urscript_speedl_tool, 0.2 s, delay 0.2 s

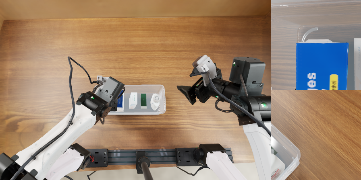R 191 537 211, -50 68 54, 74 0 68, 95. L -130 689 173, -13 93 35, 99 14 -1, 24. Camera 788, 0 95 30, 100 0 0

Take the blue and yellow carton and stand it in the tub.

speedl(in_tool([0.000, 0.000, 0.000, 0.00, 0.00, 0.00]), a=5) # right
rq_move(0) # right
speedl(in_tool([-0.002, 0.001, 0.008, -0.04, 0.03, -0.01]), a=5) # left
rq_move(196) # left
